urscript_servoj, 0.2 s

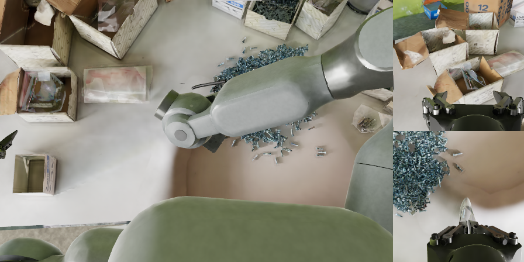R joints 38 78 -96 114 -45 32 -52, 349 38 55, 26 5 -97, -85 49 -20, 7. L joints 98 -67 -90 -115 -5 29 72, 288 464 145, 75 -28 -61, -37 -93 -3, 89. Camera 107 -3 1021, 22 2 -98, 7 -100 0
servoj([0.6695, 1.3614, -1.6763, 1.9842, -0.7774, 0.5551, -0.9143]) # right
rq_move(236) # right
servoj([1.7021, -1.1777, -1.5657, -2.0058, -0.0815, 0.4991, 1.2522]) # left
rq_move(0) # left

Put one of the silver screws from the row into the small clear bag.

rq_move(241) # right
